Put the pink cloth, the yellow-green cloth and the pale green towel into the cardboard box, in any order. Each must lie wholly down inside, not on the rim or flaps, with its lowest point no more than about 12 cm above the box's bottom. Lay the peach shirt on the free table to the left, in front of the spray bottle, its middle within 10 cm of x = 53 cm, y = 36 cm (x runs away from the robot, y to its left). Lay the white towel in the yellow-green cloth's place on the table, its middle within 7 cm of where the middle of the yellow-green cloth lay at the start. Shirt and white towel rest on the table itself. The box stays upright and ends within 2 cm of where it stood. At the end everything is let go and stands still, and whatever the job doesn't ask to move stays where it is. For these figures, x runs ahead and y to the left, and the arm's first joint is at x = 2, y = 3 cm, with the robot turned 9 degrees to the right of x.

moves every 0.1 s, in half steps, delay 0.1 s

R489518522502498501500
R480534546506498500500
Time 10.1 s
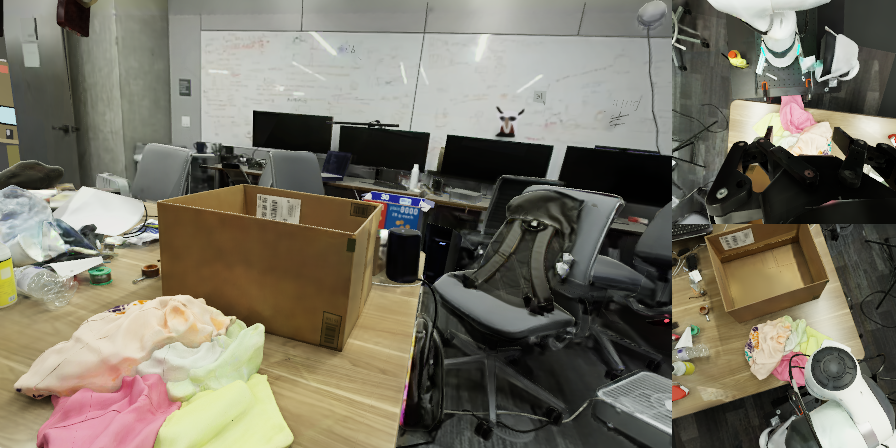C514 R434488325499598481402503519084e429429219

R476538551506498500500
R469548560506498502492
R465552567508498502492
R460556576510500503494
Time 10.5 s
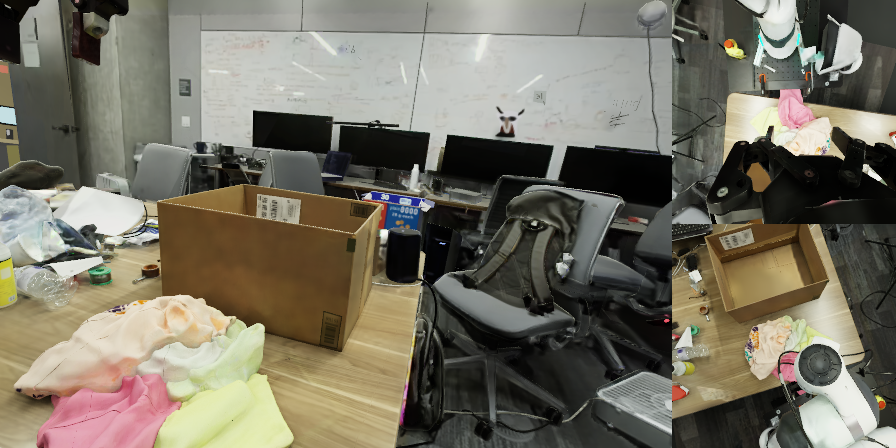C514 R432493331501599483401504517079e429428223

R468544559508500502500
R466546559508500502495
R464548562508500502495
R460554569510500503500
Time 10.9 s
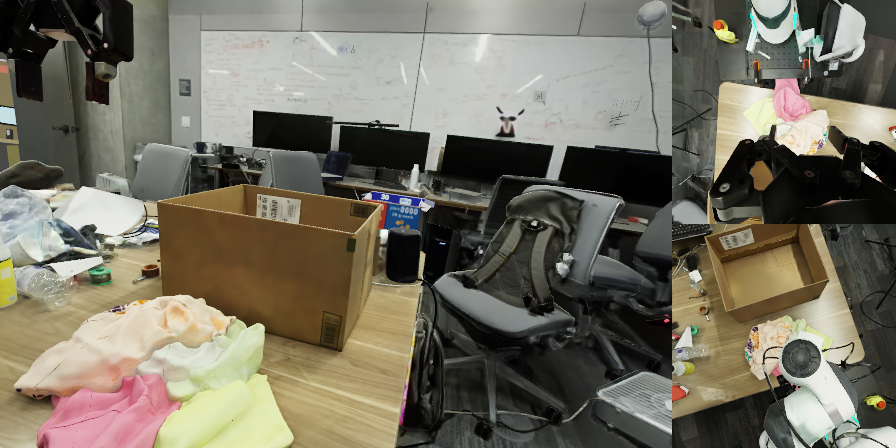C514 R428500340501599487401503515073e430425229

R466546557508502502500
R466552557508502502494
R468556559508502502494
R464562564508500502500
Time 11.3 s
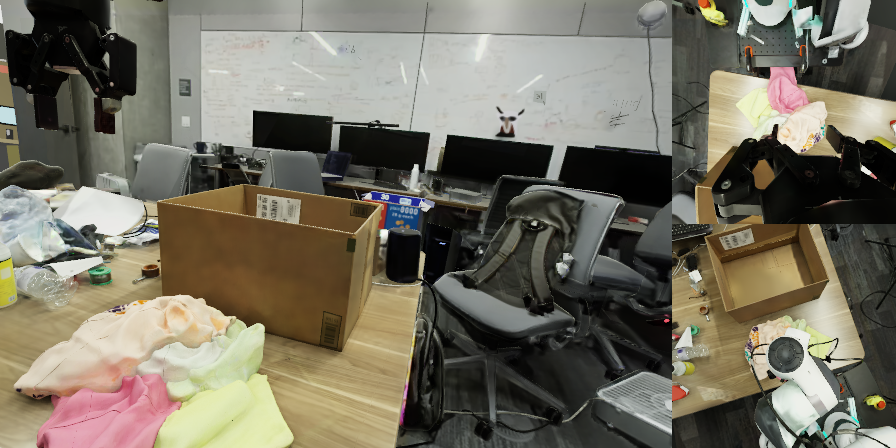C514 R424508349501600491401503514067e430423236

R470552550505500504500
R470558550505500504495
R472562552507502504495
R468570557508502502500
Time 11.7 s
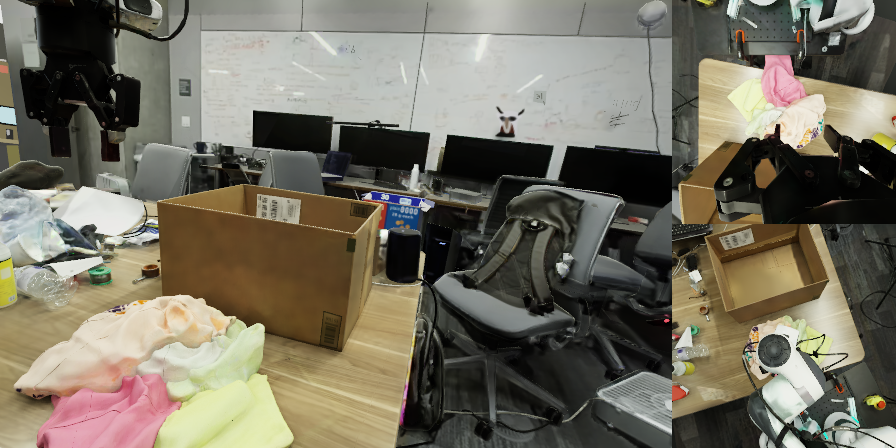C514 R421516357501600494401502513061e430421244

R472558544506502502500
R475564542
R477568543506502502500
R477578547506500502500
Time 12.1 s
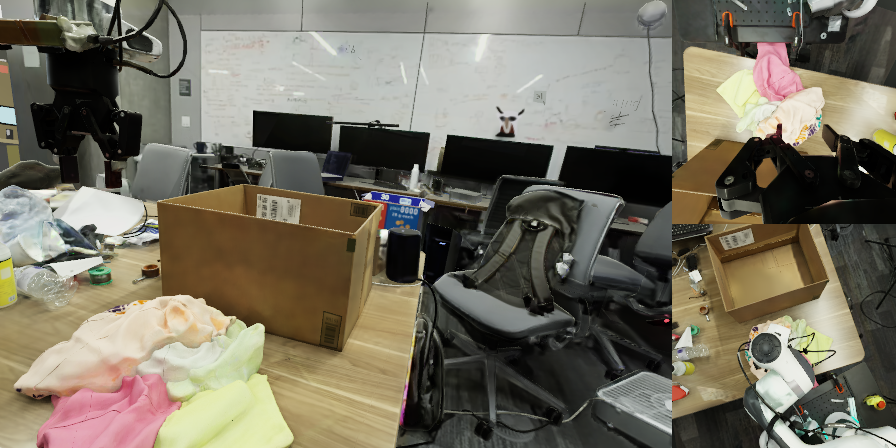C514 R417526363500600496401501513059e431420252

R484564539
R487568538
R488574538505502497500
R485582542505502497500
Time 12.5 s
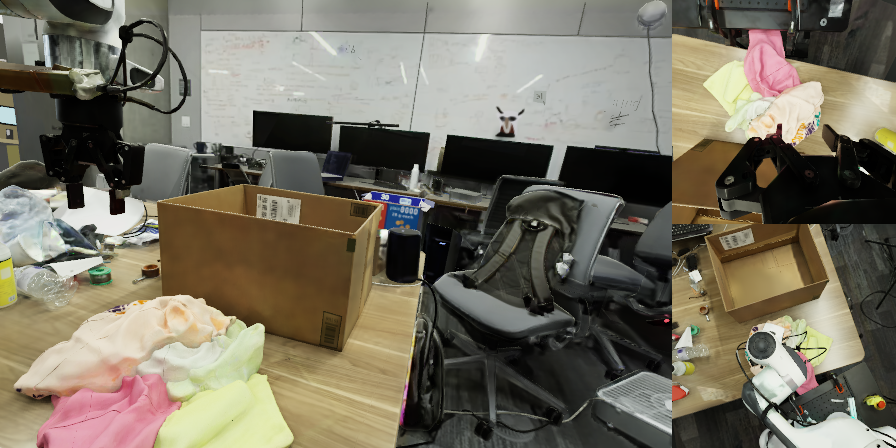C514 R414536368499600497401499512059e431420262

R488566532
R489572528
R492568527
R494566527
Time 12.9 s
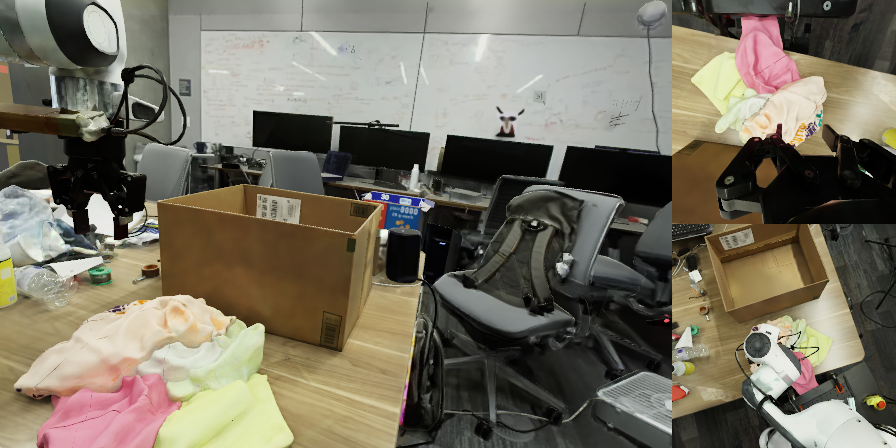C514 R412547372499600498401499512059e432421271

R494562525
R495546524
R496536522
R496528522
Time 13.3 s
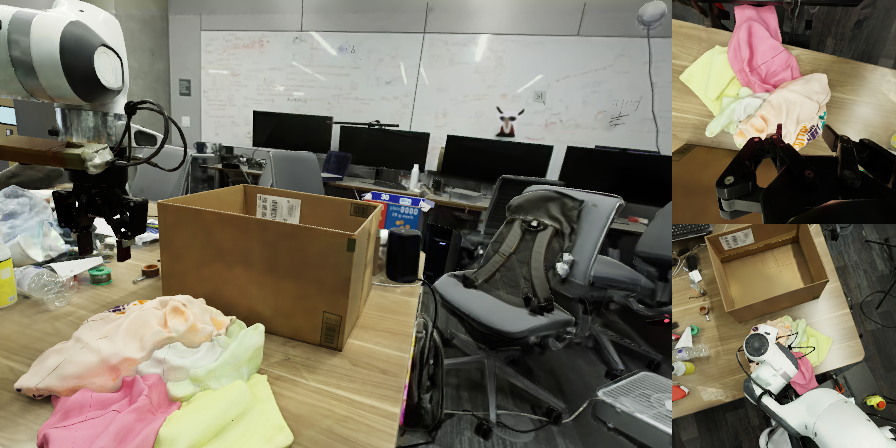C514 R412557373499600498401500512059e433423279

R496522520
R498520520
R498518520
R498516520
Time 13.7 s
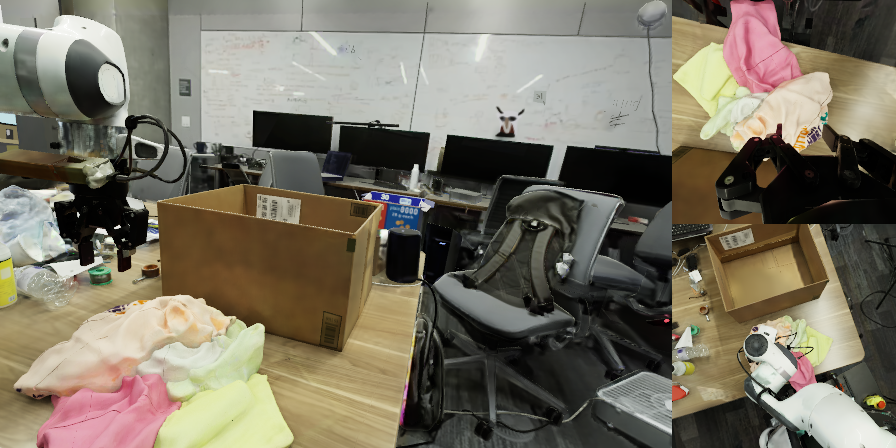C514 R411561374499600498401500512059e433424283

R498516520
R499514518
R499508518
R501504517
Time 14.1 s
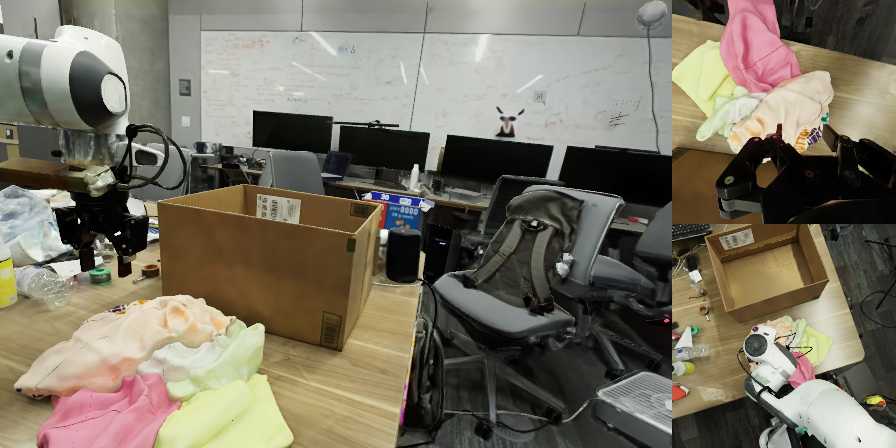C514 R411563375499600498401500512059e434425285

R501500517
R502498515
R502496515
R502496515
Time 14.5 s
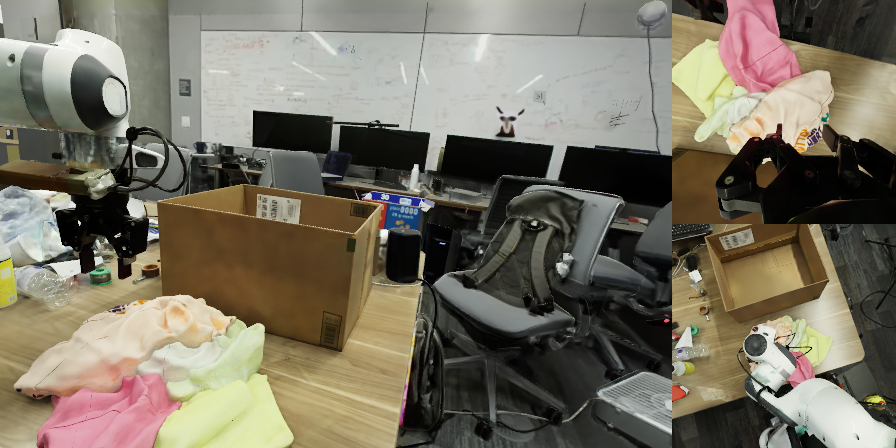C514 R411564375499600498401500512059e434425286

R502498513
R502500509
R501502504
hold
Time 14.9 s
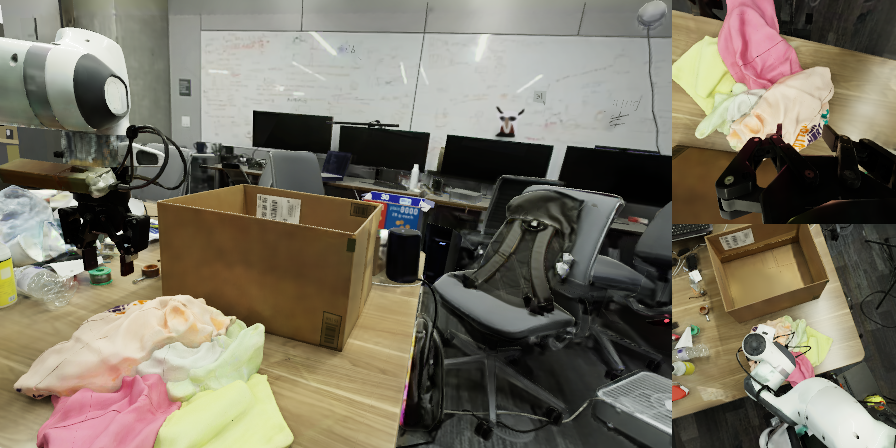C514 R411563377500600499401500513059e434425287

hold
hold
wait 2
R498528499
R498558499
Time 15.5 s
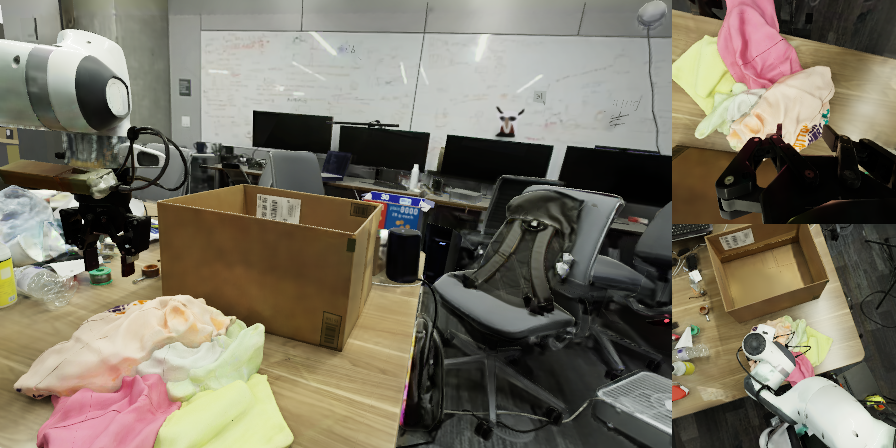C514 R411564377500600499401500513059e434426288

R497586497
R493604494
R494592492
R492588491
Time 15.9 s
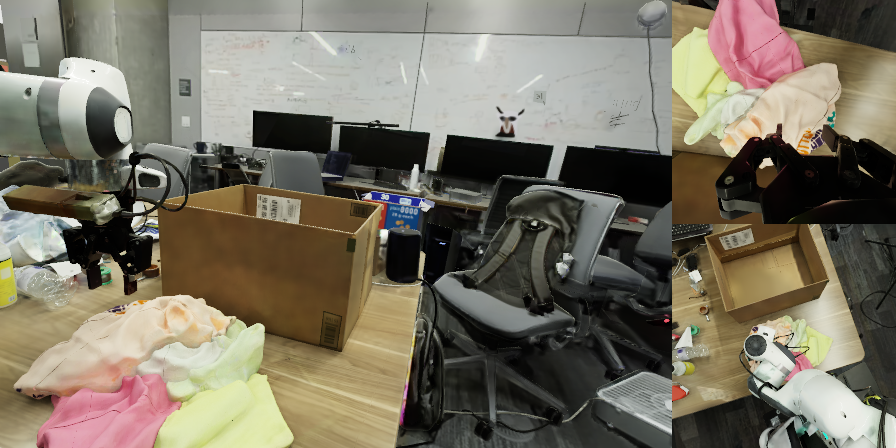C514 R411574377500600500401500513059e435429295

R493582496
R494568498
R494556500
R495546503
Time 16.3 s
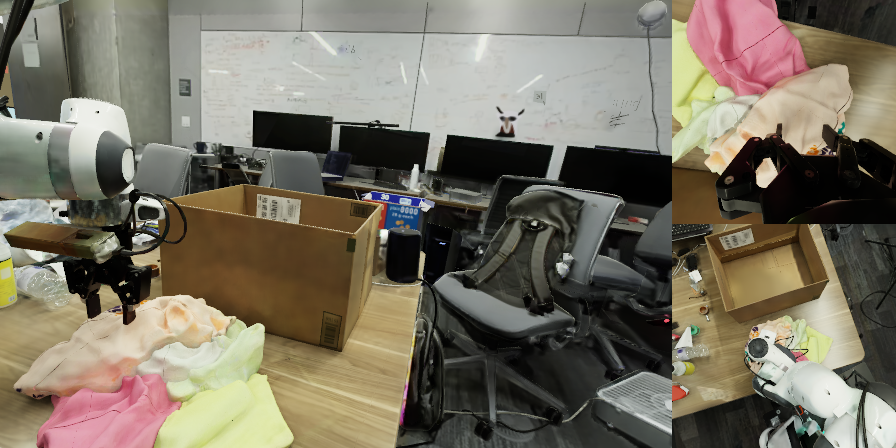C514 R410586376500600499401500513059e435434303

R496538505
R496524505502500501460
R496514505502500501460
R497506503502500499460
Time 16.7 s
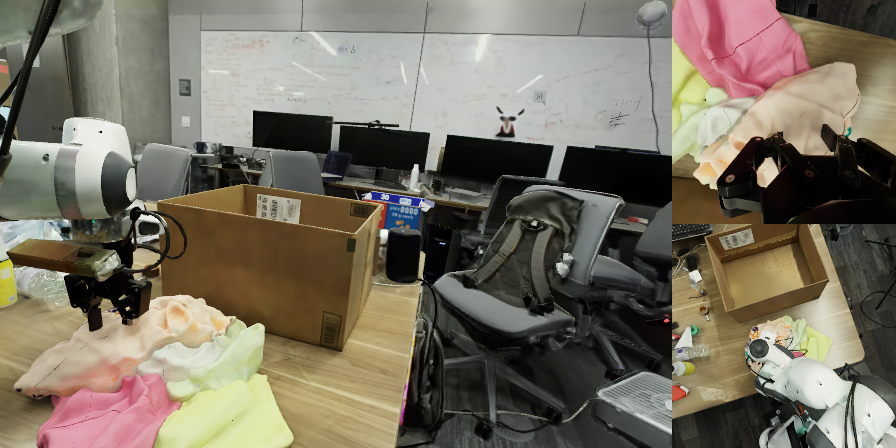C514 R410592376499600499401500513051e434437308

R499500502501500498460
R498498501501500498465
R498498499500500500475
R500498500500500500484
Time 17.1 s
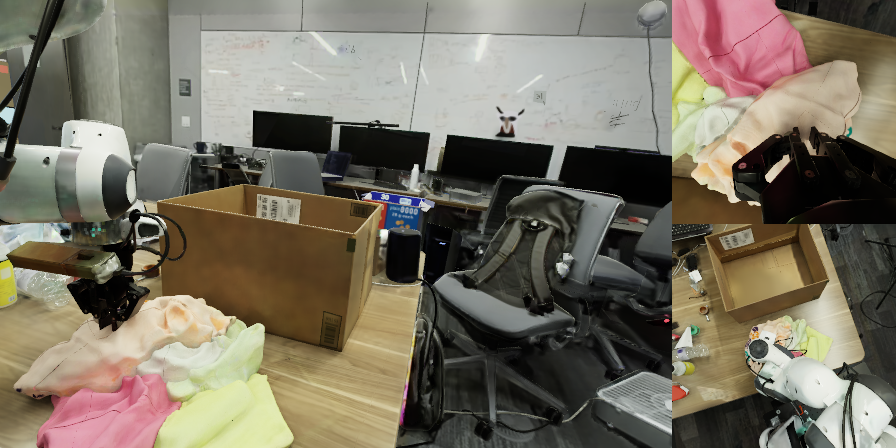C514 R410592377500600500401500513014e434438308

R501498498500500500490
R501498498500500500490
R501498498500500500490
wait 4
R497464497
R493430496
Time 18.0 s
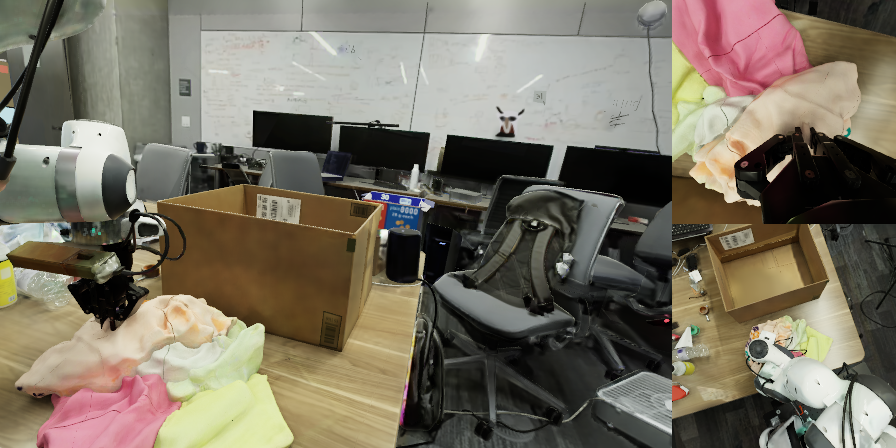C514 R410592377500600500401500513010e434437308

R490384493
R488346486
R491324481
R495316474
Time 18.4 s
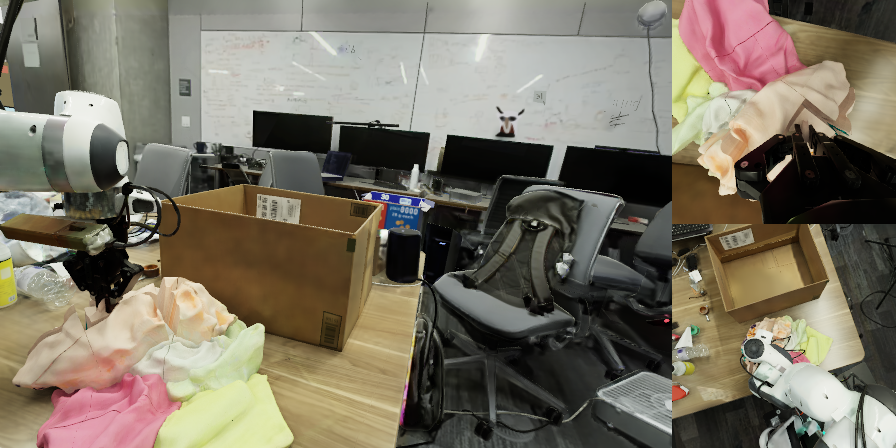C514 R407579379500600501401499514010e433432300

R499318468
R500324466
R499330468
R498334472
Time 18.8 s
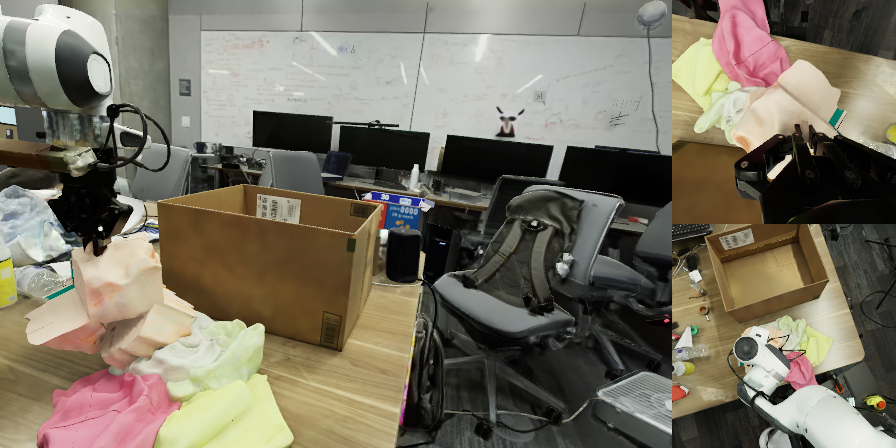C514 R405554377500600501401500514010e432424281

R496356478
R494376484
R494420486
R495458488495496503490
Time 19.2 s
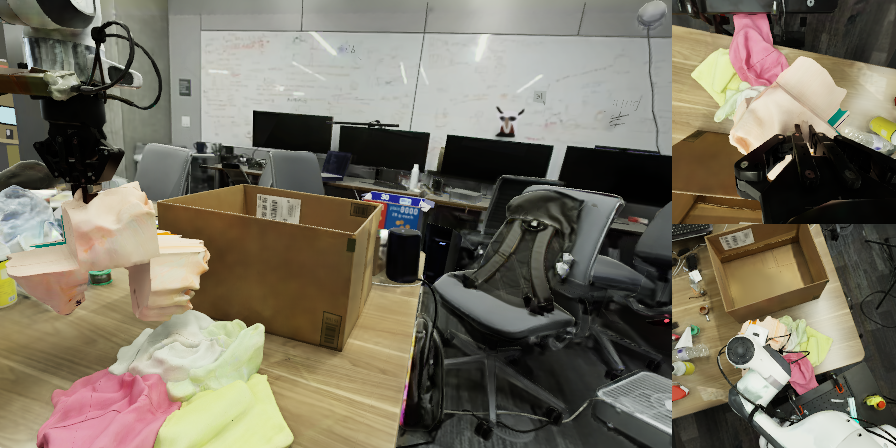C514 R405533376501600502401501514010e431420267

R495484490495496503490
R497496491495496503490
R496496493495496503491
R496496493495496503490
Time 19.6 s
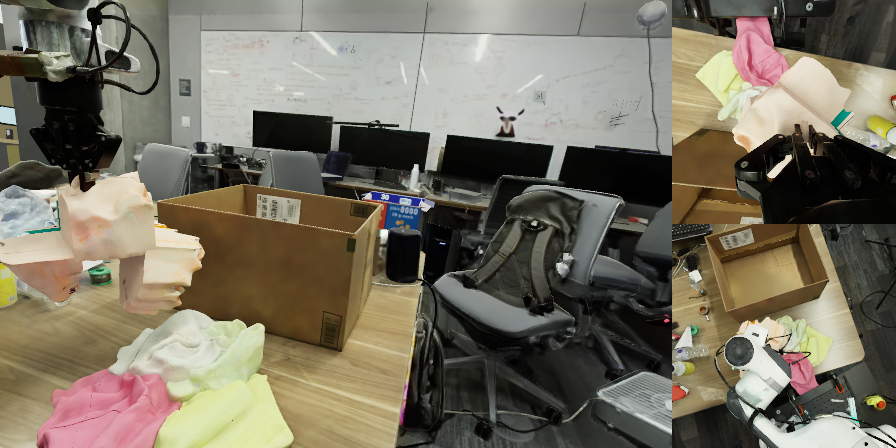C514 R404530375501600502401501514010e431420265

R497496495
R500494500
R501494502
R501496502
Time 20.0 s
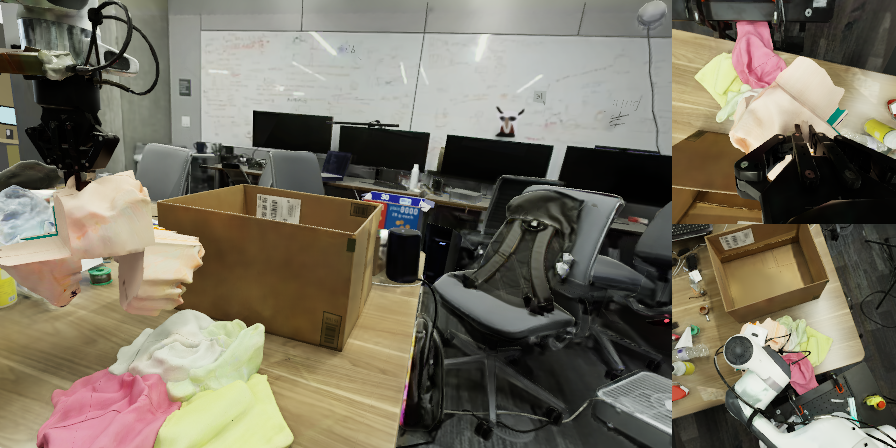C514 R404530374500600500401500513010e431420265

hold
hold
hold
hold
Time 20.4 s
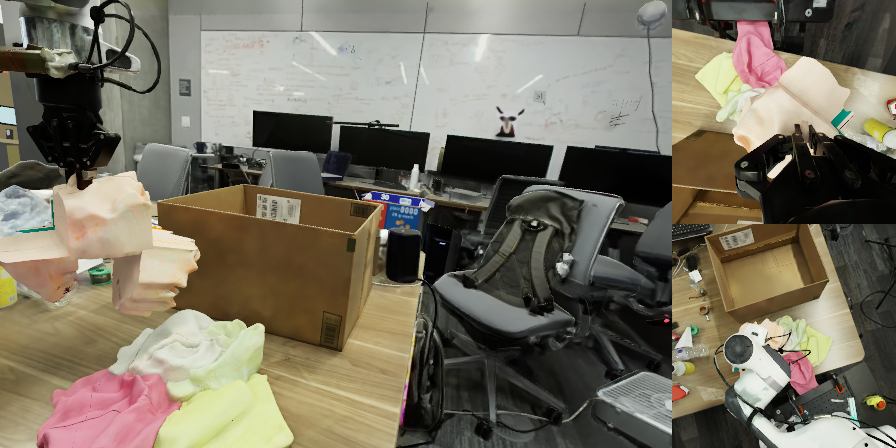C514 R404529374500600500401500513010e431420265

R471502498500508500491
R440504497500516500490
R432504496500520500490
R415508497500524500490
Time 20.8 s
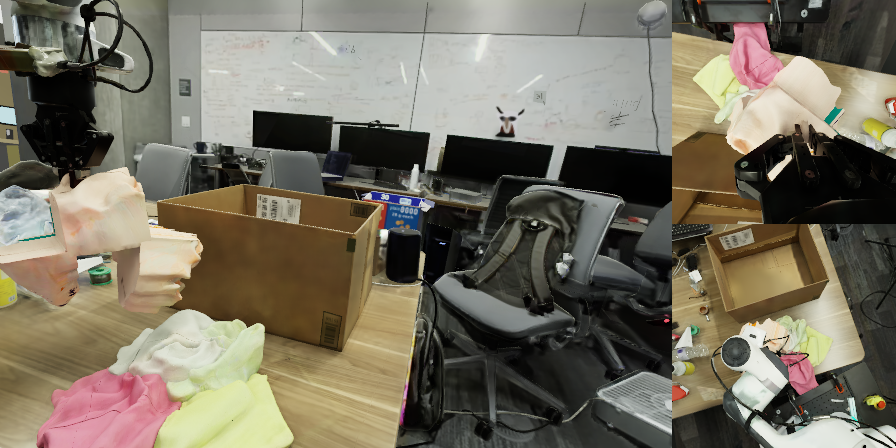C514 R400529374500600500401500515010e430420265

R408510499500528500491
R400510499500530500490
R418510502500524500491
R417510504500524500491
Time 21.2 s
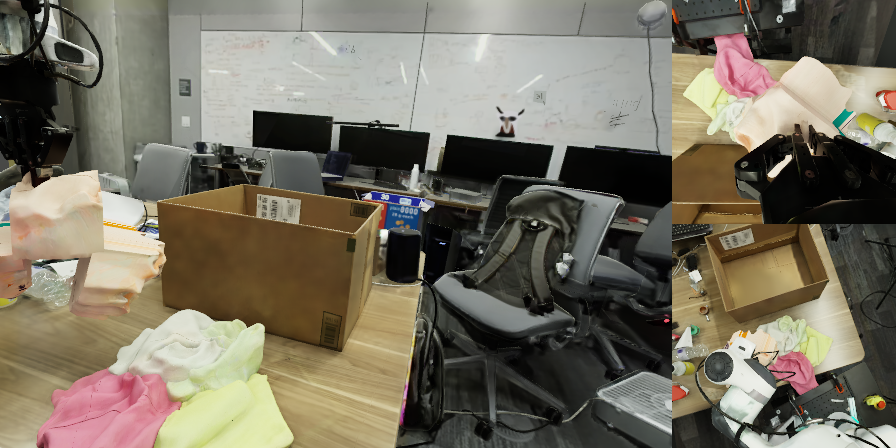C514 R387529372499600500404500526010e428421267

R417512506501526498490
R408512506501530498491
R423512506501524496491
R421520505501524496491
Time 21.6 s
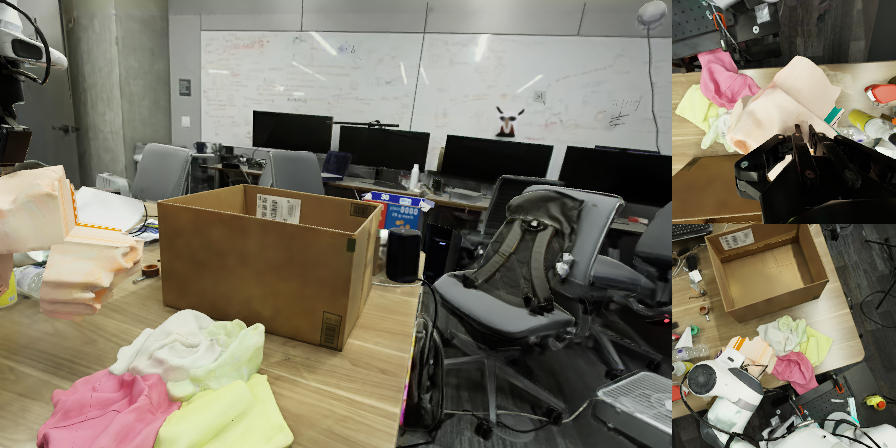C514 R375530371498600499407499538010e427421271

R419526507501526496491
R410532506501528496491
R422528508501524496491
R433548509502520499491
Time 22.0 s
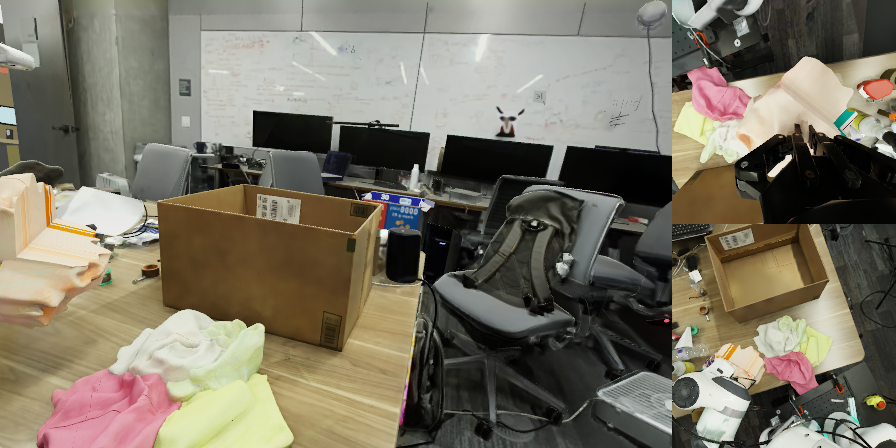C514 R364532370499600499412500548010e426423276

R442568512502518499491
R444586512502518499491
R455576511502514499491
R465584512502508499491
